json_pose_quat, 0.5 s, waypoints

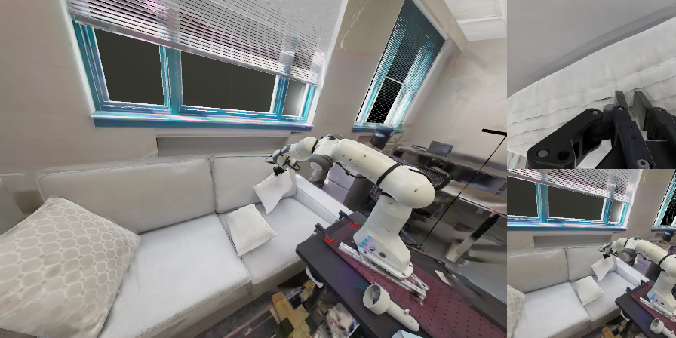R 807 -110 295, 44 -3 -90, -19 -98 -6, 9. Camera -106 819 946, 73 -53 -44, -53 -84 14
{"arm": {"position": [0.807, -0.110, 0.295], "rotation": [0.006, -0.968, 0.098, -0.229], "gripper": 0.009}}

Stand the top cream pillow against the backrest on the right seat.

{"arm": {"position": [0.794, -0.139, 0.279], "rotation": [-0.017, -0.966, 0.108, -0.233], "gripper": 0.008}}
